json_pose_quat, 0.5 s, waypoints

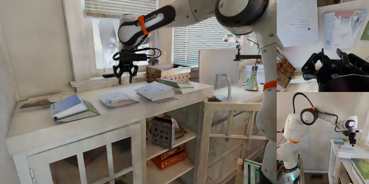R 694 -129 89, 18 -6 -98, 53 85 4, 59. Camera 127 547 277, 55 -79 -27, -82 -57 -3
{"arm": {"position": [0.694, -0.129, 0.089], "rotation": [0.096, 0.275, 0.957, -0.005], "gripper": 0.059}}

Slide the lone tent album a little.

{"arm": {"position": [0.774, -0.097, 0.053], "rotation": [0.065, 0.251, 0.966, -0.018], "gripper": 0.055}}
